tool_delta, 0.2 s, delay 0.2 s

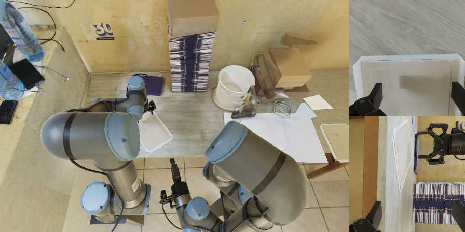R -3 962 306, -27 18 95, -5 -98 17, 88. L -162 990 584, 1 100 1, 83 -1 56, 87. Camera 1024, 1 86 52, 100 -1 0

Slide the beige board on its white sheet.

R500500500 L493502510500499499500
